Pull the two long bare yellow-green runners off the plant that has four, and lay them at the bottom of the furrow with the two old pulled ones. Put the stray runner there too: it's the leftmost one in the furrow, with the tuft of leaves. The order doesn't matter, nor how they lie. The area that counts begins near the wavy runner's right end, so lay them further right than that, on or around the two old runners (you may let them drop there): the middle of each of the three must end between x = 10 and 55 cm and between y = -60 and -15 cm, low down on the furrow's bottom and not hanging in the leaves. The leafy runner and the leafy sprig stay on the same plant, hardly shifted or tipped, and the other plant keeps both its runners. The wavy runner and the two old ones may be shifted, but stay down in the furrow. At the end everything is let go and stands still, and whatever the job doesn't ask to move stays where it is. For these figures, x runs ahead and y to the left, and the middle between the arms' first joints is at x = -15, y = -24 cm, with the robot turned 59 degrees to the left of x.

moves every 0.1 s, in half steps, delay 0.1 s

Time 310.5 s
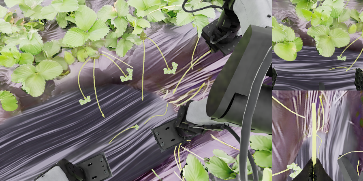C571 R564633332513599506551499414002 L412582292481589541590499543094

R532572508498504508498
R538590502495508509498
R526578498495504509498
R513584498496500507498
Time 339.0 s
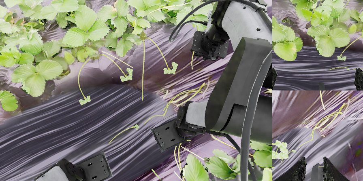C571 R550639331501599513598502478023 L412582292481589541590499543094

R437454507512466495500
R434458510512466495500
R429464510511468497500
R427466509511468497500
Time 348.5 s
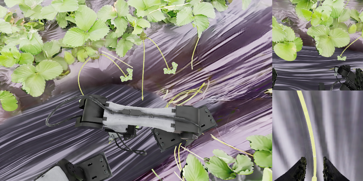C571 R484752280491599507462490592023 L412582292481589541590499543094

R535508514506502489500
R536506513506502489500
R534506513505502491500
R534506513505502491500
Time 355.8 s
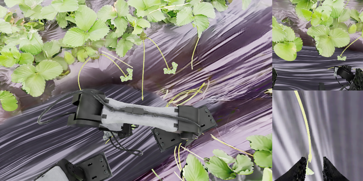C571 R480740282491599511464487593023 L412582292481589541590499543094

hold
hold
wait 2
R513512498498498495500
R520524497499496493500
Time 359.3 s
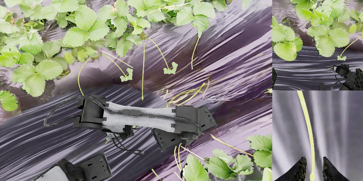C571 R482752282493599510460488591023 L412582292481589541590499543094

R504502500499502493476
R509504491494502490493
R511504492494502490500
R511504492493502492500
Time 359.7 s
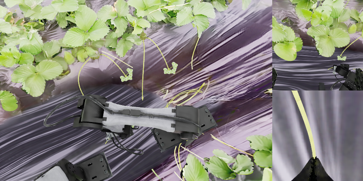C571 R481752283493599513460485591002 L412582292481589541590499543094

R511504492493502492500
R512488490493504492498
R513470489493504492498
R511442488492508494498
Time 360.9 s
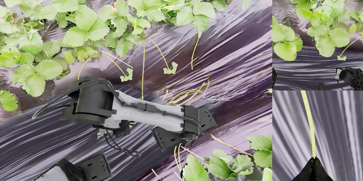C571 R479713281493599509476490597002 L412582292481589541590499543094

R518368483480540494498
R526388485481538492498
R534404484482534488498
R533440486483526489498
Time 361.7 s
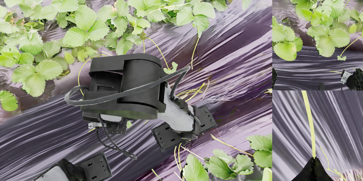C571 R479692280494600503495497600002 L412582292481589541590499543094

R512488490492508498498
R506488494493506501498
R502492496496504500498
R501496498
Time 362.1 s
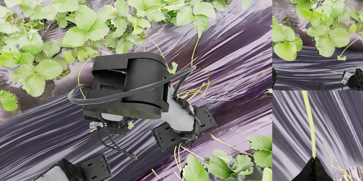C571 R481691279496600500498500600002 L412582292481589541590499543094

hold
hold
R496498500
R495498502
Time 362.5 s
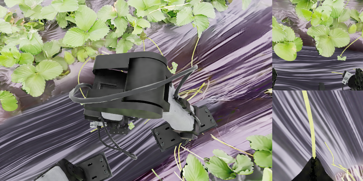C571 R482690279497600499499501600002 L412582292481589541590499543094

R496500500
R496500500
R496500500
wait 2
R496466503501508503498
R497432505500516504498
R501392512501526507498
R515376515501534503498
R534374521500540496498
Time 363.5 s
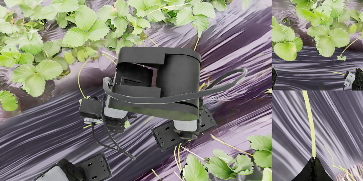C571 R477677280488599500506500600002 L412582292481589541590499543094

R546376525498544490498
R546376536500548491498
R550376543500552491498
R558390552500554491498
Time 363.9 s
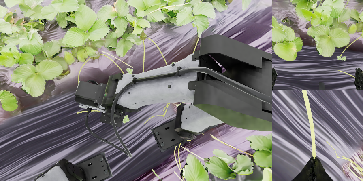C571 R479653285483598502531503595002 L412582292481589541590499543094

R564402559501554489498
R570422569504554488498
R569434575503552490498
R567454579505548491498
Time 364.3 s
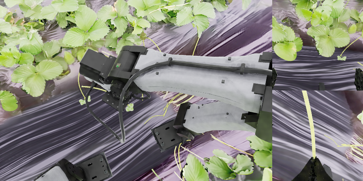C571 R487638295484598507558504582002 L412582292481589541590499543094

R561468580506542494498
R549480569506534494498
R546486570506530497498
R546488575508530498498
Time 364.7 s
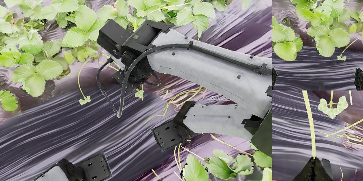C571 R495635306488599509576503565002 L412582292481589541590499543094

R544490571508526498498
R546490570508526498498
R551492570508530498498
R545494560506524497498
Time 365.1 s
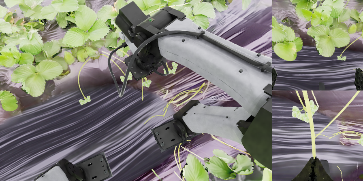C571 R504634316490599513588503548002 L412582292481589541590499543094

R548496558506526497498
R556496560506530497498
R547498552506524497498
R553498549505528496498
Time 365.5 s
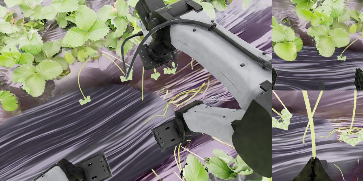C571 R512634321492599515594503533002 L412582292481589541590499543094

R561498546505532496498
R551496541505526496498
R559496534505528496498
R567498531503532495498
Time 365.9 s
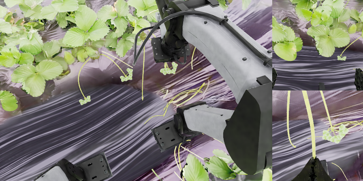C571 R521634325495599515599503516002 L412582292481589541590499543094

R558498527503528495498
R567500520503530495498
R573500512500534496498
R565500510500530496498
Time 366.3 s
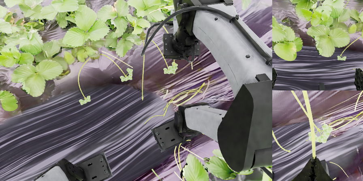C571 R532634328498599516600503497002 L412582292481589541590499543094

R572508502498532495498
R574514497496534495498
R563514497496530495498
R563530493495532497498
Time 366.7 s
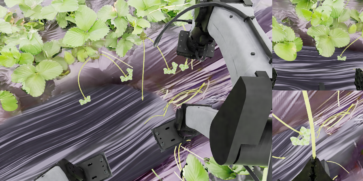C571 R543634328501599516597503477002 L412582292481589541590499543094

R566544490493534496498
R557544492493530496498
R553556499495530497498
R550566504497530496498
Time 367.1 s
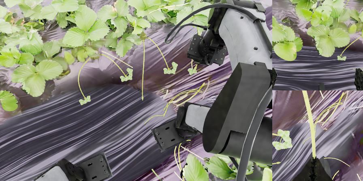C571 R549638325502599511593502463002 L412582292481589541590499543094

R550570504497532496498
R543580505497530496498
R536584510500526496498
R532594508500526496498
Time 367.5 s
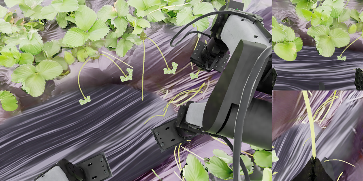C571 R554648324502600507586502450002 L412582292481589541590499543094

R527572510503522495498
R525570513503520495498
R521576516506518494498
R520596509502520496498
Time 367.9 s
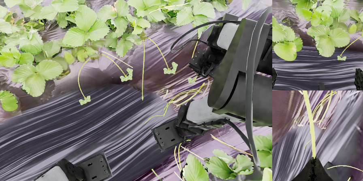C571 R557661323502600505580501440002 L412582292481589541590499543094

R515576506502516496498
R518574512506516494498
R518576517508516493498
R516594509503518495498
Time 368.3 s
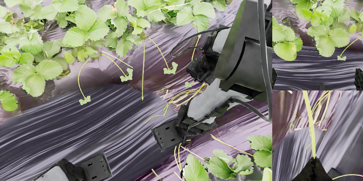C571 R557673323502600503575501434002 L412582292481589541590499543094

R513574505503516495498
R517572511506516494498
R516578513508516493498
R515596506505518496498
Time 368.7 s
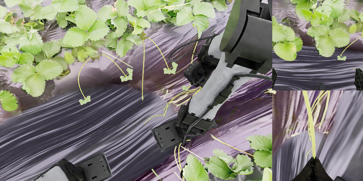C571 R557683323502600502571500430002 L412582292481589541590499543094

R512574502505514496498
R514572508506514494498
R513576514508514493498
R511594506505516496498
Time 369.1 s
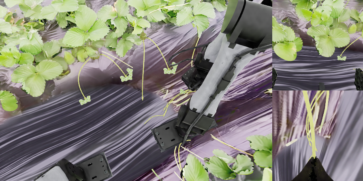C571 R558695322502600501566500425002 L412582292481589541590499543094

R512572511505512496498
R516570520508512493498
R515576522510514494498
R511588508506514494498
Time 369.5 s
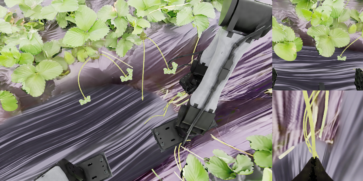C571 R558707322502600501562499421002 L412582292481589541590499543094

R507574499503512495498
R510560503505512496498
R511552506506510494498
R508552502503508495498
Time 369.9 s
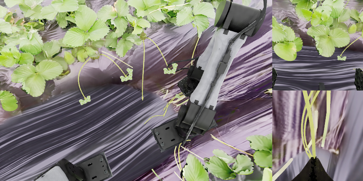C571 R558717323502600502557500418002 L412582292481589541590499543094

R506546494500508496498
R503540490499506497498
R504534488
R503532486
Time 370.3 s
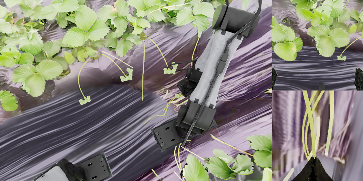C571 R559723324503600503554501416002 L412582292481589541590499543094

R501532485499504497498
R501532485497506496498
R502530483497506496498
R501524485
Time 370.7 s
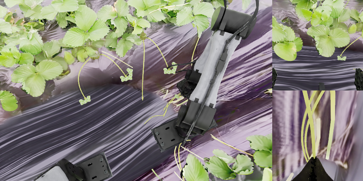C571 R559726324503600503553501415002 L412582292481589541590499543094

R502518483
R501516482
R501516482
R501516482
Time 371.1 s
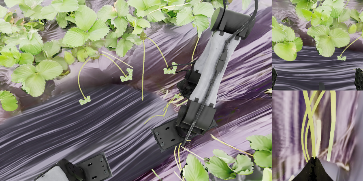C571 R559726325503600504552502415002 L412582292481589541590499543094

R501516480
R501512482
R505506491
R507502499
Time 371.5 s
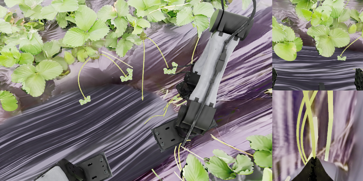C571 R559728323503600502552500415002 L412582292481589541590499543094

R504500500
hold
hold
hold
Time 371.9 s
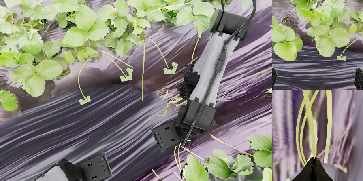C571 R559728323505600503552500415002 L412582292481589541590499543094

R499500497499500502540
R498500499499498502540
R499500497499498502533
R499500497499500502509
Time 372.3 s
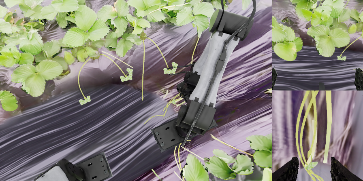C571 R559728323505600503552500415045 L412582292481589541590499543094

hold
hold
hold
hold
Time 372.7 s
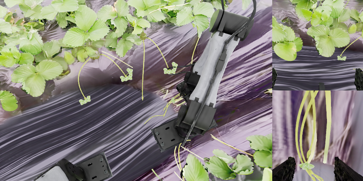C571 R560728323505600503552500414049 L412582292481589541590499543094

R498480499
R498460499500498500500
R501428503501498498500
R505400507505498496500
R509378514506498494500
R510368512506498494500
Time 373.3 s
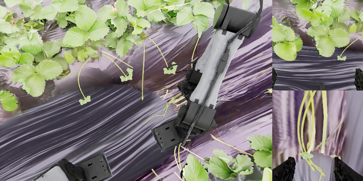C571 R560716323506600504551501414049 L412582292481589541590499543094

R507360504501498494500
R507358495499498493500
R505370487497500494500
R499382477491500495500
